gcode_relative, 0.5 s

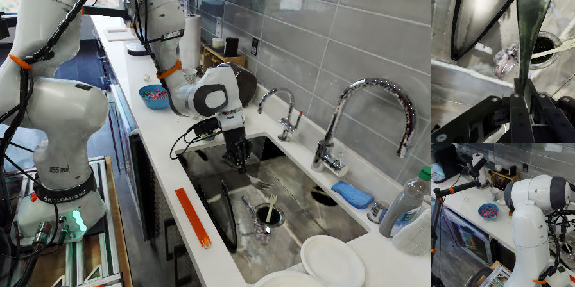R 503 10 200, 17 -34 -93, 91 42 2, 9. Camera 116 -611 798, 34 75 -57, 93 -37 6

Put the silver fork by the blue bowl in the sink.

G91 G1 X11.8 Y-17.5 Z-52.3 A-0.7 B-0.2 C-4.6 S0.0
